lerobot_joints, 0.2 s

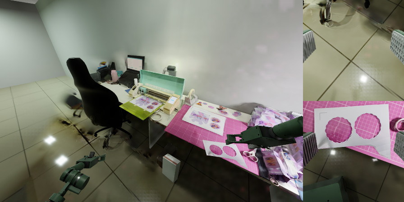R joints 61 53 110 133 76 -44 -80, 433 -419 143, 46 -12 -88, -25 -97 0, 85. L joints -79 -88 105 -100 18 46 -21, 605 435 -214, 72 2 -69, 0 -100 -3, 85. Torso joints 0. Base. Head 0 32. Camera 105 2 594, 86 0 -51, 0 -100 -1
{"right_j1.pos": 60.8, "right_j2.pos": 53.3, "right_j3.pos": 110.0, "right_j4.pos": 133.5, "right_j5.pos": 75.8, "right_j6.pos": -44.4, "right_j7.pos": -80.5, "right_grip.pos": 100, "left_j1.pos": -79.1, "left_j2.pos": -88.3, "left_j3.pos": 104.7, "left_j4.pos": -100.2, "left_j5.pos": 17.8, "left_j6.pos": 45.7, "left_j7.pos": -21.2, "left_grip.pos": 100, "t1.pos": 0.2, "forward.pos": 0.0, "left.pos": 0.0, "turn_left.pos": 0.0, "pan.pos": 0.0, "tilt.pos": 31.9}

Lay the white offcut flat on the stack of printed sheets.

{"right_j1.pos": 60.7, "right_j2.pos": 53.3, "right_j3.pos": 110.0, "right_j4.pos": 133.5, "right_j5.pos": 75.8, "right_j6.pos": -44.4, "right_j7.pos": -80.5, "right_grip.pos": 100, "left_j1.pos": -79.1, "left_j2.pos": -88.3, "left_j3.pos": 104.7, "left_j4.pos": -100.2, "left_j5.pos": 17.8, "left_j6.pos": 45.7, "left_j7.pos": -21.2, "left_grip.pos": 100, "t1.pos": 0.2, "forward.pos": 5.5, "left.pos": -2.5, "turn_left.pos": 1.2, "pan.pos": 0.0, "tilt.pos": 31.9}
